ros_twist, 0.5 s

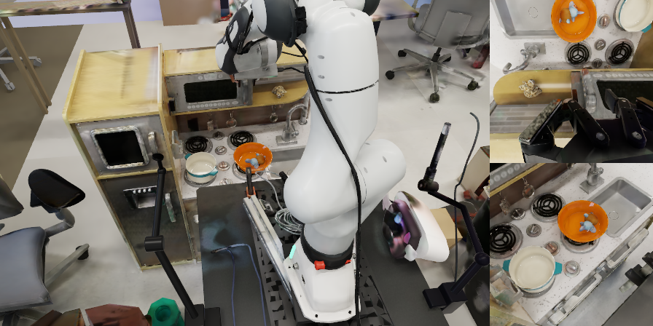R 641 122 441, 32 2 -95, -6 100 0, 49. Camera -404 236 1169, 67 -7 -74, -10 -99 0

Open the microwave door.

twist: {linear: {x: 0.009, y: 0.000, z: -0.002}, angular: {x: 0.00, y: 0.00, z: 0.00}}
gripper: {position: 0.049}
